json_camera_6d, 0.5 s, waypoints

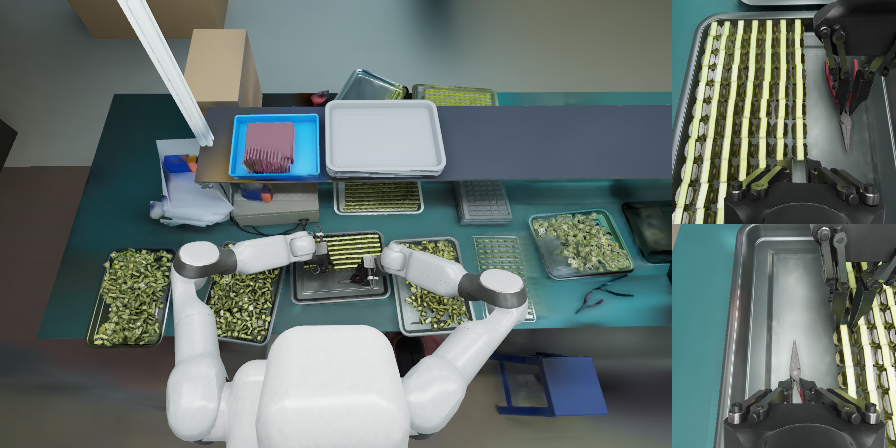R 62 227 1349, -44 39 81, -8 -91 40, 11. L -10 175 1360, 40 33 85, 8 91 -40, 15. Camera 1339, 2 -40 -92
{"right": {"position": [0.062, 0.227, 1.349], "rotation": [-0.896, -0.112, -0.429, -0.078, -0.913, 0.401], "gripper": 0.011}, "left": {"position": [-0.010, 0.175, 1.360], "rotation": [0.911, -0.230, -0.343, 0.082, 0.915, -0.395], "gripper": 0.015}}

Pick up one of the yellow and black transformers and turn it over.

{"right": {"position": [0.062, 0.227, 1.348], "rotation": [-0.896, -0.111, -0.430, -0.080, -0.913, 0.401], "gripper": 0.029}, "left": {"position": [-0.010, 0.175, 1.360], "rotation": [0.911, -0.230, -0.343, 0.083, 0.916, -0.393], "gripper": 0.002}}
